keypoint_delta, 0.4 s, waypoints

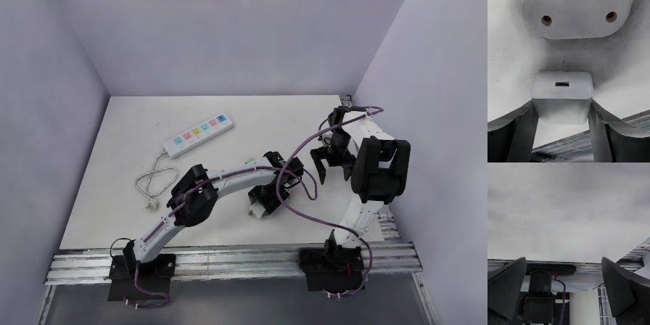R 335 781 401, 4 97 -22, 99 0 16, 87. L 72 834 306, -1 100 -1, 70 0 -72, 54. Camera 857, 1 86 51, 100 -2 0

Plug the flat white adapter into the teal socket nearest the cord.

R500500500500500500500500500 L491469508484499530540501470
